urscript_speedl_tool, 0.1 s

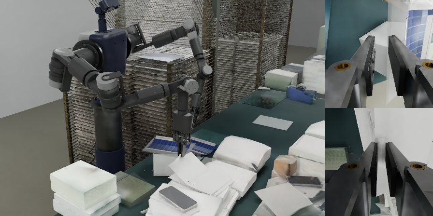R 85 734 1421, -1 100 0, 76 1 -64, 8. L 153 772 1789, -23 71 -66, -25 -70 -67, 14. Camera 951, 0 34 94, 100 0 0

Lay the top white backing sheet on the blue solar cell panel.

speedl(in_tool([-0.001, 0.021, -0.177, 0.00, 0.00, 0.00]), a=5) # right
rq_move(255) # right
speedl(in_tool([0.000, 0.000, 0.000, 0.00, 0.00, 0.00]), a=5) # left
rq_move(202) # left
